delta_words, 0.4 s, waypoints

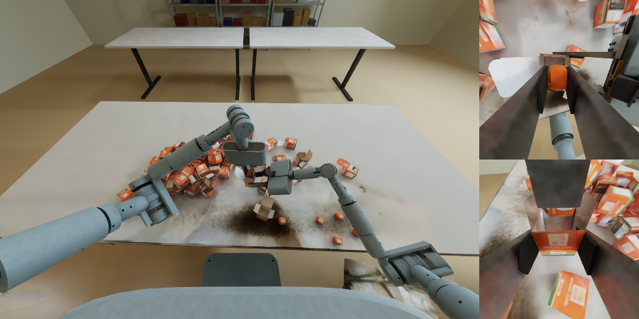R 58 617 345, -82 55 19, 23 1 97, 47. L 40 564 350, 18 98 -4, 96 -18 -22, 23. Base. Camera 717, -1 80 60, 100 1 0

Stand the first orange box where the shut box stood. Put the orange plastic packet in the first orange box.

R right 0 close 3 L right 3 down 12 away 1 open 12 B500500500
